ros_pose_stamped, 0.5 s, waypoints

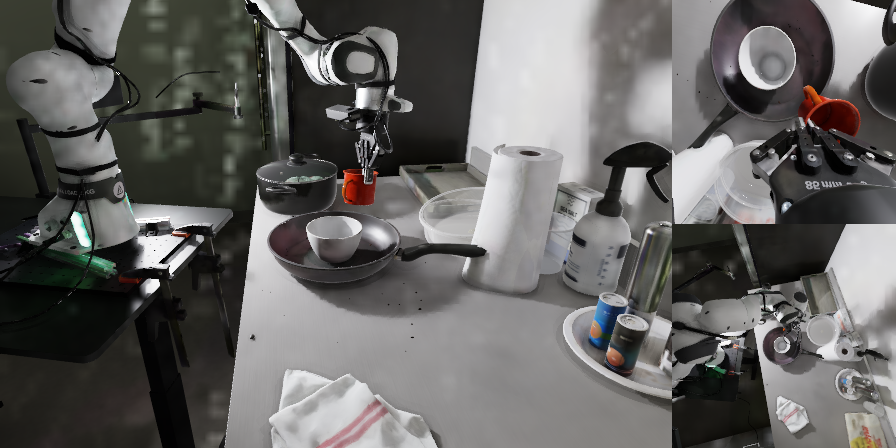R 557 265 158, -6 -12 -99, -54 84 -7, 7. Camera 671 -777 503, -17 90 -41, 98 18 -1
pose: {position: {x: 0.5573, y: 0.2652, z: 0.1578}, orientation: {x: 0.277, y: -0.958, z: 0.051, w: 0.045}}
gripper: {position: 0.0069}

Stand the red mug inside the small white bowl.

pose: {position: {x: 0.5288, y: 0.1297, z: 0.1718}, orientation: {x: 0.288, y: -0.955, z: 0.051, w: 0.049}}
gripper: {position: 0.0002}
